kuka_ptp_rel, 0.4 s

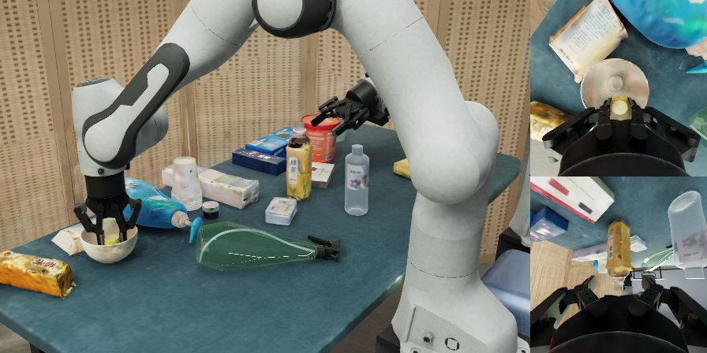R joints 8 10 -11 -138 87 118 -9, 514 -98 175, 25 85 -45, -96 28 0, 85. L joints 18 36 3 -104 -2 138 16, 604 483 53, -2 0 -100, -62 -78 1, 30. Camera -382 1086 654, 63 -68 -38, -73 -68 0

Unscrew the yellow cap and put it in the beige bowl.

R: PTP_REL {A1 0.00, A2 0.00, A3 0.00, A4 0.00, A5 0.00, A6 0.00, A7 -0.10}
R: GRIP(85.0)
L: PTP_REL {A1 0.02, A2 0.19, A3 -0.01, A4 0.10, A5 -0.01, A6 0.06, A7 0.02}
L: GRIP(0.4)
